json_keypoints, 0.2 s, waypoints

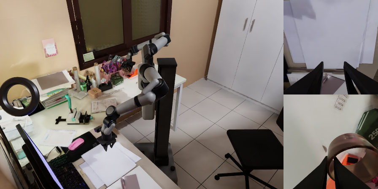R 177 -467 170, -1 0 -100, 84 -54 -1, 11. L 294 447 140, 0 0 -100, -77 -64 0, 35. Base. Camera 125 1309 1111, -3 -82 -56, -100 4 0
{"right": {"points": [178.3, -466.4, 289.9, 164.2, -458.4, 170.0, 190.0, -474.9, 169.8]}, "left": {"points": [293.5, 447.5, 260.0, 272.6, 429.6, 140.0, 314.8, 464.6, 139.9]}, "base": [0.0, 0.0, 0.000]}

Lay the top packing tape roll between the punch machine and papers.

{"right": {"points": [228.6, -427.0, 279.9, 217.8, -422.8, 159.8, 239.2, -434.3, 159.9]}, "left": {"points": [293.0, 448.4, 259.4, 271.9, 430.5, 139.4, 314.5, 465.7, 139.4]}}
